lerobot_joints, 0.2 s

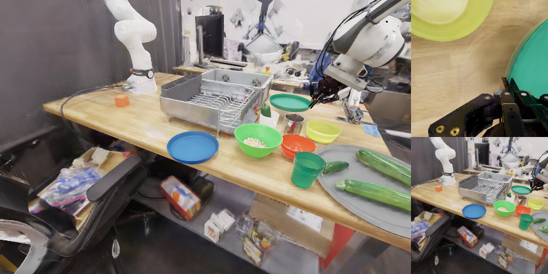R joints -30 54 8 -83 22 147 13, 713 -271 85, 30 19 -93, 80 49 36, 3. Camera 263 485 390, 75 -38 -54, -45 -89 1
{"j1.pos": -30.2, "j2.pos": 54.1, "j3.pos": 7.8, "j4.pos": -83.2, "j5.pos": 21.9, "j6.pos": 147.5, "j7.pos": 13.5, "grip.pos": 3}

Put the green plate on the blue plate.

{"j1.pos": -29.6, "j2.pos": 53.6, "j3.pos": 7.6, "j4.pos": -82.8, "j5.pos": 21.7, "j6.pos": 146.8, "j7.pos": 14.4, "grip.pos": 0}
